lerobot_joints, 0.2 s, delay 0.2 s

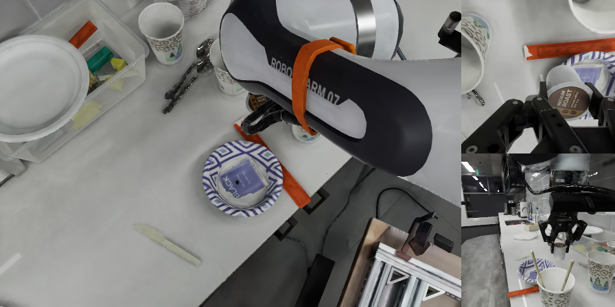R joints -12 -1 -30 -125 13 120 -105, 407 -314 144, 8 19 -98, -83 56 4, 44. Camera 319 -20 768, 15 -29 -95, -90 -44 0
{"j1.pos": -11.8, "j2.pos": -1.3, "j3.pos": -30.5, "j4.pos": -125.0, "j5.pos": 12.5, "j6.pos": 120.5, "j7.pos": -105.1, "grip.pos": 50}

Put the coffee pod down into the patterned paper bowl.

{"j1.pos": -10.2, "j2.pos": -10.2, "j3.pos": -26.4, "j4.pos": -141.0, "j5.pos": 10.4, "j6.pos": 132.5, "j7.pos": -95.9, "grip.pos": 4}
